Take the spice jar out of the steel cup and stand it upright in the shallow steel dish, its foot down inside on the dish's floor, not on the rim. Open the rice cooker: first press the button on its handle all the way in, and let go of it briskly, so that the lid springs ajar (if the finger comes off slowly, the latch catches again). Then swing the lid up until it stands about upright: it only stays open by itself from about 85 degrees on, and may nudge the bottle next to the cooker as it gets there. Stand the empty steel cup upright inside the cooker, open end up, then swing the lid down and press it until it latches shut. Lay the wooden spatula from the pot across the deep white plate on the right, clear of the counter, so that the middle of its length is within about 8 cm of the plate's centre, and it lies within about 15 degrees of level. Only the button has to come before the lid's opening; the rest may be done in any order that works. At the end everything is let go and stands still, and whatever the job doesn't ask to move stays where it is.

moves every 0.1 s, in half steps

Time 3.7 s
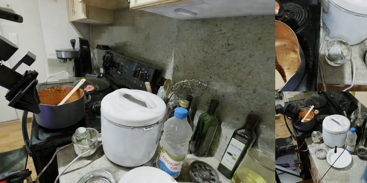C522 R421567351562568540556497417074

R519492506503500497460
R536482512503502495460
R572466527507504487460
R601456536510506484461
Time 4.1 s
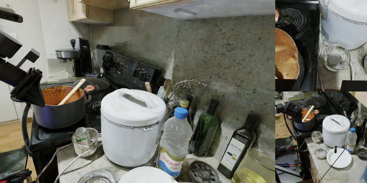C522 R426564353564565540555497416009

R616452539513506480483
R620450540515506479500
R620448542515504479500
R619444544516504477500
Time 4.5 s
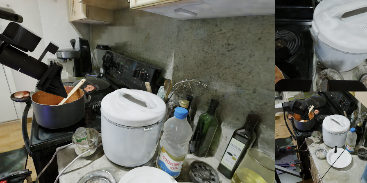C522 R445556359572556541551498414000

R621444546516504477500
R619448544515504479500
R620450542515504481500
R618452540515506481500
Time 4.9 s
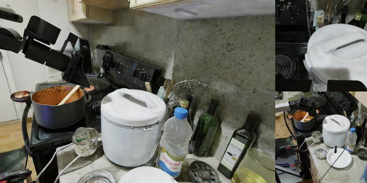C522 R464547366579543543549498413000

R597464533512504484500
R578474526511504488500
R546492515507504496500
R527502508
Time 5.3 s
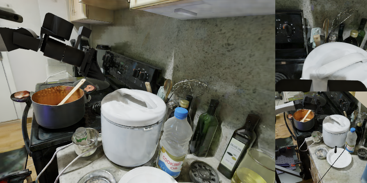C522 R474541370583535544547498412000

R512510503
R510514500
R510516500
R510516500
R510514500
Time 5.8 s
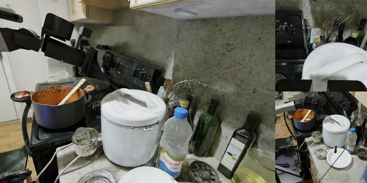C522 R475541370583535544547499412000

R508510500
R504504499
hold
R498494500
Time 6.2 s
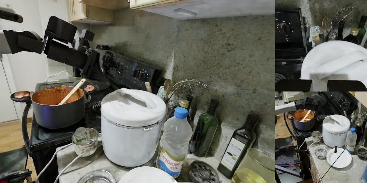C522 R476543370583536543546500411000

R498494500
R498494500
R498494500
R498494500
R498496500
R498496500
hold
R520498511
R540500522
R570508537
R584536544494500507500
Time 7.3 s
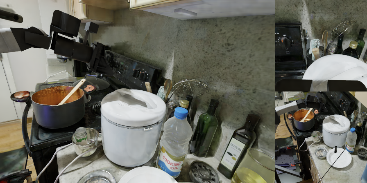C522 R484535375585527544546500411000

R570574537491500514500
R546602525489500520500
R513610507486500524500
R501586502490498516500
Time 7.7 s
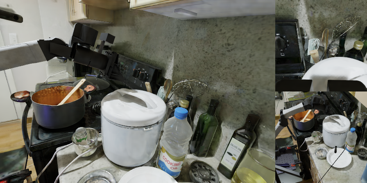C522 R493545379584532544546500411000

R498570500493498511500
R496554499497498505500
R493518496
R491518494
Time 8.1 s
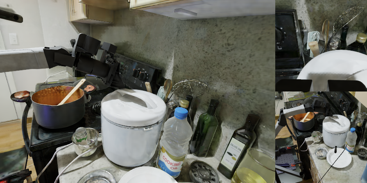C522 R493551380584533544546500411000

R491518494495500505500
R491518494494500507500
R489520493494500507500
R489520493494500507500
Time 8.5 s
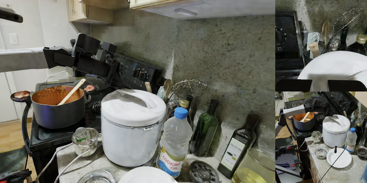C522 R493551380584532544546500411000

R489520493494500507500
R489520493496500507500
R491520496496500509500
R491518496496500507500
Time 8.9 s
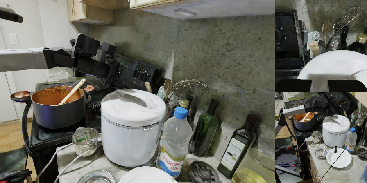C522 R493551380584532544546500411000

R493516496496500507500
R493516496496500507500
R493516496496500507500
R493514496496500507500
R493514496496500507500
R495514497496500507500
R495514497497500505500
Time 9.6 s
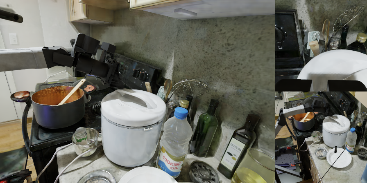C522 R492551379583534544547500412000

R496516499497500505500
R500514500
R506512501
R506512501
R506512501
R506512501
R506512501
R506510501
R506510501
R506510501
R506510501
R506510501
R506510501
R504510501
R504510501
R504510501
R489360493522500456500
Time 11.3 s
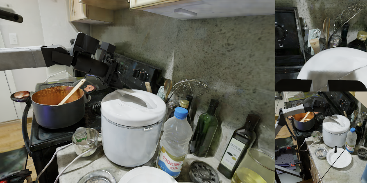C522 R491551379583535544547500412000

R475210486545500410500
R475204486547500410500
R475202486545500414500
R472236487537498427540
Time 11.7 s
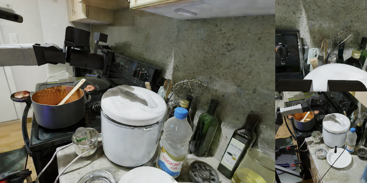C522 R492537379588515545546499411004

R468288488530498443540
R468328488525496454540
R468348488521496462540
R467350490521496462527
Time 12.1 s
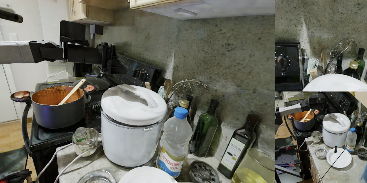C522 R492532378589508545545499411066

R467350490521496462516
R467354490521496464500
R469366491518496467500
R477394493515498473500
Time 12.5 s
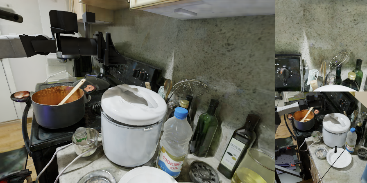C522 R489519377589497546546499411074

R478444491499500477500
R480494489482502481500
R469546483457504484500
R461574475439508482500
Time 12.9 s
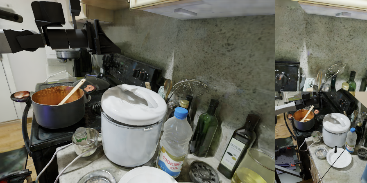C522 R484515373589490545544487411074

R454582469427510479500
R449574470424512474500
R448562467423512470500
R449558462421514467500
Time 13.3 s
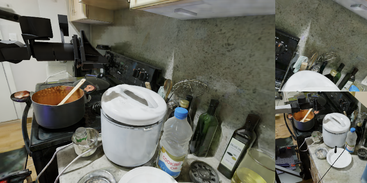C522 R474526368589497545539452421074

R450560458419514467500
R453564456419516467500
R454566459417516467500
R454568459417516469500
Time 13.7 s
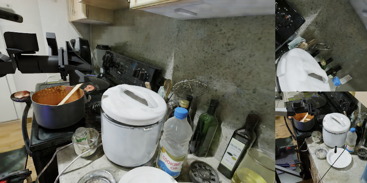C522 R464536362591500542526421444074

R468574468417516469500
R479578475417516469500
R503578486425514470500
R515580495430514474500
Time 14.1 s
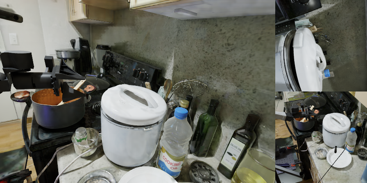C522 R460546358593501537511403476074

R537560509451512481500
R549552518465508490500
R553538520479504495500
R557520521488504497500
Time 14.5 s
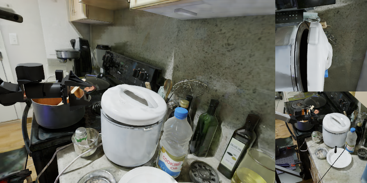C522 R466553360594502534505400493074

R541506518495502497500
R528508511
R515518506
R513526505495502505500
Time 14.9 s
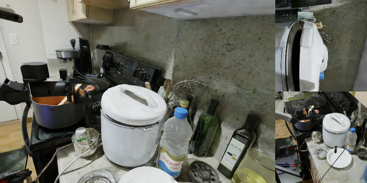C522 R468551361594499534502400492074

R513528505495502505500
R513528505495502505500
R511526505495502505500
R508518502495502503500
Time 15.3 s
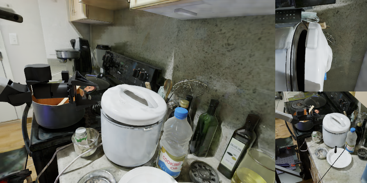C522 R470554362594501534503400494074

R504508501
hold
hold
hold
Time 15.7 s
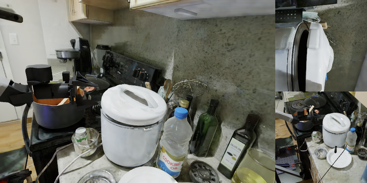C522 R470554362594501533503400495074

hold
hold
R504502501
R505502503
R505502503
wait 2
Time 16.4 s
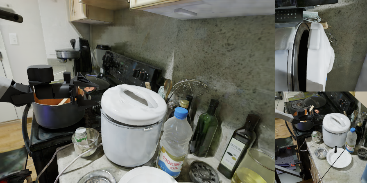C522 R471554362594501533503400495074

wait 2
R514500503
R525500506
R537502509
R539504509
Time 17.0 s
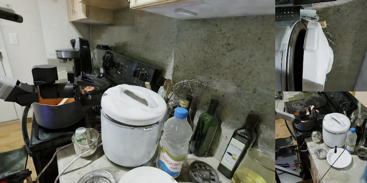C522 R475553363595500532502400494074

R537498509503496505500
R537490507507496506500
R534478502513494507500
R533474497518492510500
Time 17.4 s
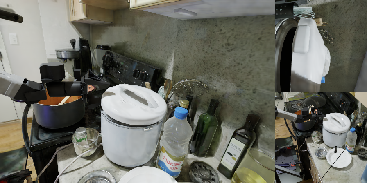C522 R482551362595500531503400491074

R532466493524492510500
R532452487531492509500
R533436481538494505500
R534424475545496502500
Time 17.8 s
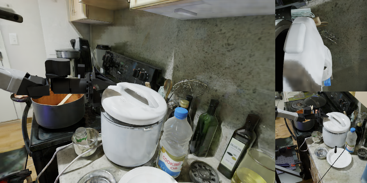C522 R487549361594505534512403480074

R536416467551496501500
R538418461555496502500
R541420456557496503500
R542418452557496503500
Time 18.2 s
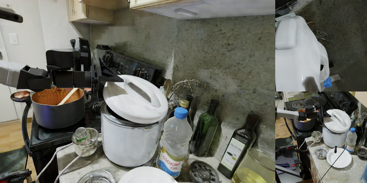C522 R493542357593503537519411459074

R543418448557498501500
R541420446557498501500
R542428442557498503500
R545440440556498505500
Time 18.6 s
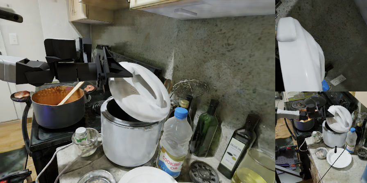C522 R500533351592496539524425438074

R545454439555498509500
R543464436555498511500
R543476436553496512500
R542482436551496512500
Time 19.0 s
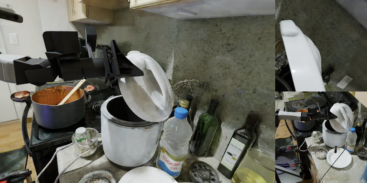C522 R507528344591490541529445422074

R544490434550498514500
R543494436550498516500
R543500440546496515500
R539508445544496514500
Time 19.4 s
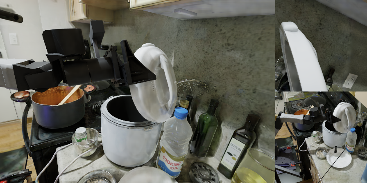C522 R514526336590485541533465413074

R534514452538496515500
R531516462534494514500
R530518470530494511500
R529520472528492511500
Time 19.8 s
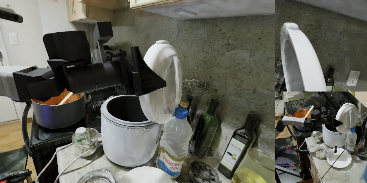C522 R519526330590482540536480409074

R531522472528492511500
R533522473528492511500
R533524471526494510500
R531526472526494512500
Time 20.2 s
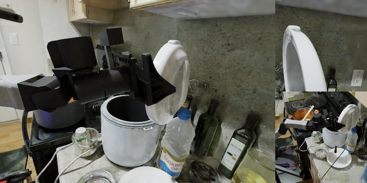C522 R524526326589478540540492409074

R519524480520496513500
R511524488514496511500
R503522497508496510500
R501518504504496509500
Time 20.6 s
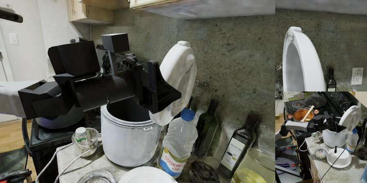C522 R526527323589478539540497408074

R500518508504496509500
R500518508502496509500
R501520506503496507500
R501518506501496506500
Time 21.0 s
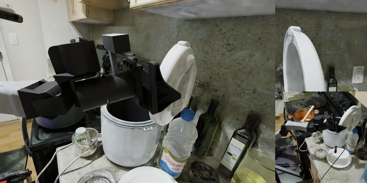C522 R526528323589479539540499408074

R501514504
R503514503
R503510503
R502504500
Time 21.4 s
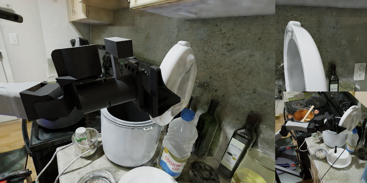C522 R526531323590481540541501409074

R498494500
R496486499
R496484499
R496484499
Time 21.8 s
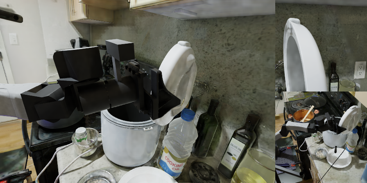C522 R526531323590482540541501409074

R496486499
R496488499
R498488500
R498490500
R476494490
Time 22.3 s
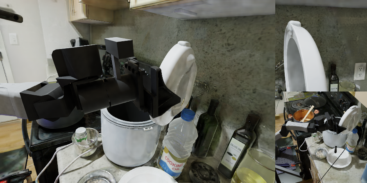C522 R526531323590481540541501409074

R457506482
R418514465
R390488452500502490500
R371474464500500484492
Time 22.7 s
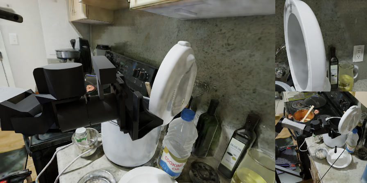C522 R515544318591491539540505408071

R366466484498500481492
R374486522495496485500
R385516545494494492500
R395544562492494500500
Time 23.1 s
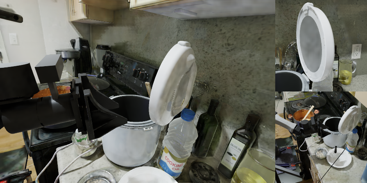C522 R495545319591489540541503409066

R400562567490494506500
R400568561490496508500
R400564553490500506500
R401560547488504506500
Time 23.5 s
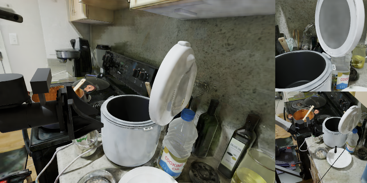C522 R479559330589499545545504411066

R403558547488504506500
R405562548488504506500
R404566543490504506500
R404572542490504508500
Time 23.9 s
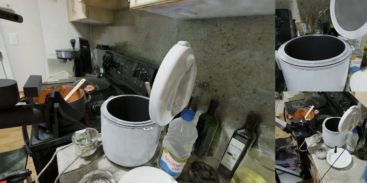C522 R462570340588507547547502412066

R405574540490506510500
R407572540490506510500
R407572538490506510500
R424564528492508508500
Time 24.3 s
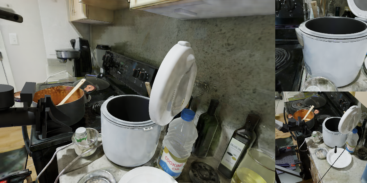C522 R446582350586516549550501413066

R439554517492508506500
R467532501496510501500
R486512491499510498500
R497498487501510496500
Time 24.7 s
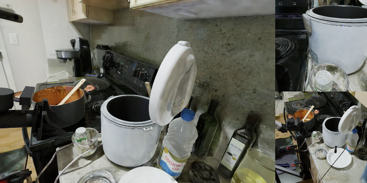C522 R441588352586521547548500412066

R496496489501506496500
R496498491501506496500
R496498493
R495500495
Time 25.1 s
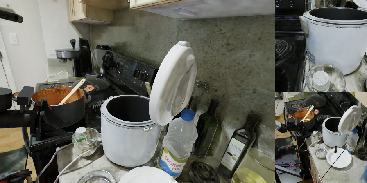C522 R441587351587519545546499411066

R494502499
R496502501
hold
hold
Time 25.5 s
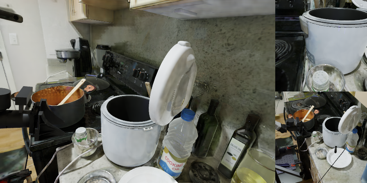C522 R441587351588519545545499411066

hold
R522502513
R546502525
R579504541
R601496552
